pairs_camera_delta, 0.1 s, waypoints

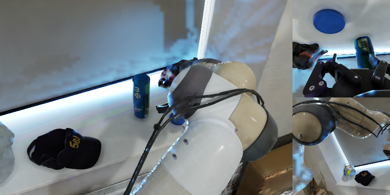R 82 31 1207, -50 3 87, -83 28 -49, 88. Camera 907, 0 -75 -66

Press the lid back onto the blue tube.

position x=+15 y=+5 z=+2 rotation rx=-12.5 ry=+10.6 rz=+5.5
